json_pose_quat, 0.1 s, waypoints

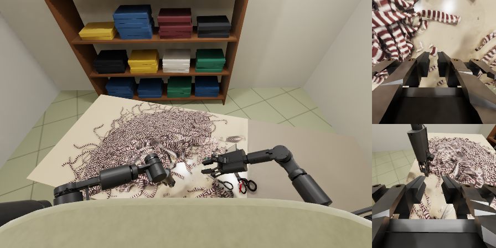R 460 -79 234, 10 79 -60, 99 -13 0, 32. L 441 116 55, 5 -10 -99, -36 -93 8, 16. Base. Camera 120 0 983, 64 2 -77, 0 -100 -2
{"right": {"position": [0.460, -0.079, 0.234], "rotation": [0.296, -0.673, -0.589, -0.335], "gripper": 0.032}, "left": {"position": [0.441, 0.116, 0.055], "rotation": [0.045, 0.982, -0.180, 0.032], "gripper": 0.016}, "base": [0.000, 0.000, 0.000]}

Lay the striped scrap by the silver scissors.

{"right": {"rotation": [0.292, -0.677, -0.587, -0.334]}, "left": {"position": [0.444, 0.108, 0.066], "rotation": [0.076, 0.958, -0.271, 0.060], "gripper": 0.012}, "base": [0.000, 0.000, -0.001]}
